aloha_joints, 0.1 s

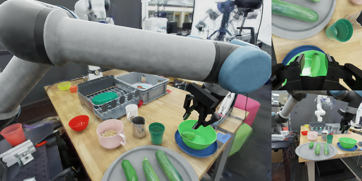R joints -221 -38 50 -83 -81 145, 671 -347 169, -13 33 -94, 15 94 31, 39. Camera 255 -545 506, 56 71 -42, 77 -64 -6
[-3.851, -0.665, 0.872, -1.454, -1.409, 2.538, 0.46]

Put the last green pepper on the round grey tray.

[-3.862, -0.472, 0.646, -1.422, -1.230, 2.816, 0.46]
